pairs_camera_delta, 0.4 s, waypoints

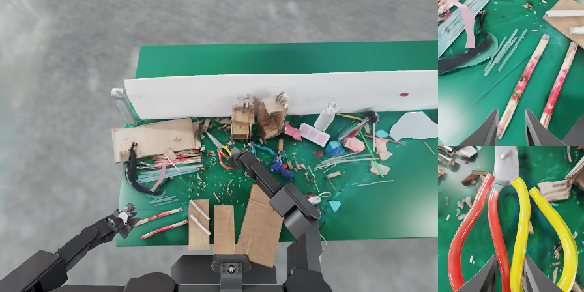R 65 63 1316, -32 0 95, 79 -54 27, 26. L -345 297 1131, 45 -7 89, 71 63 -31, 25. Camera 1271, 0 -45 -90

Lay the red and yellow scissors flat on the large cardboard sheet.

R: position x=+42 y=+133 z=-69 rotation rx=-0.3 ry=+4.7 rz=+9.9 grip=-26 | L: position x=+0 y=+0 z=+0 rotation rx=+0.1 ry=+0.0 rz=+0.1 grip=+1
